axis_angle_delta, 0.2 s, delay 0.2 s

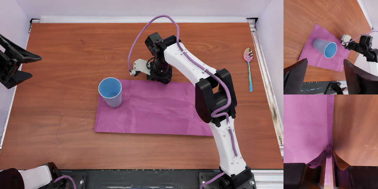R 411 -96 17, -3 9 -100, 100 -4 -3, 9. L 317 328 312, 64 -27 -72, 45 -62 64, 64. Camera 1 2 851, 38 0 -92, 0 -100 0

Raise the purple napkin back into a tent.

right position: 0.4 0.4 0.2; rotation: 0.57 -0.82 0.00 1.1; gripper: 0.0
left rotation: -0.67 -0.03 -0.74 0.1; gripper: 6.4
